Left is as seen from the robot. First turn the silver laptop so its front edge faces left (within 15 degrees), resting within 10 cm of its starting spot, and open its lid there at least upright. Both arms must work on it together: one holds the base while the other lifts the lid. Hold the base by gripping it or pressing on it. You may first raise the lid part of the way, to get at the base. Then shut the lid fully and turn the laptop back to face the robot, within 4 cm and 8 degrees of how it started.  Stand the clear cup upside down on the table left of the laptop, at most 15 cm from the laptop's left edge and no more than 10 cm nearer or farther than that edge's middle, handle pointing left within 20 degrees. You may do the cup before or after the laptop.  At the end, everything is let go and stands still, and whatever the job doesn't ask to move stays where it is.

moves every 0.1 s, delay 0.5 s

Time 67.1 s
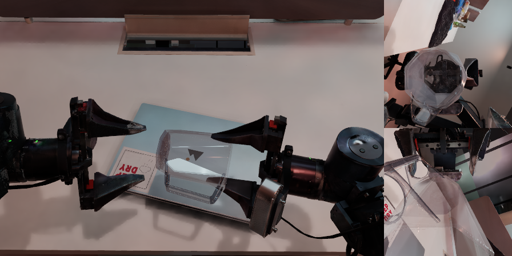C552 R506602311402501519506407536075 L482597315597516517509407536087

R499496500
R499496500
R499497500
R500497500
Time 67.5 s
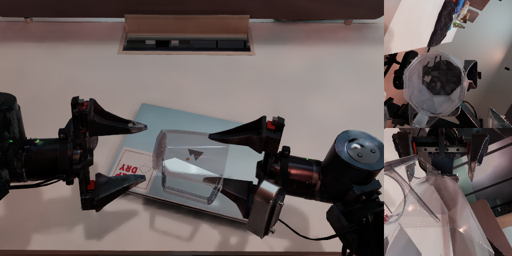C552 R505601311402499518508407535075 L482597315597515517508408537087

R500498500
hold
hold
L509501501
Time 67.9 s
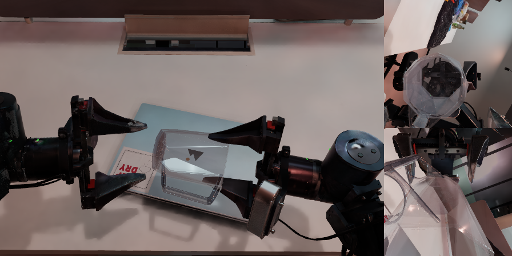C552 R505601311402498518508406534075 L482597315597515518508407537087

L518503503
L514503503
L512502504
L513501505
L514501504
L508501503
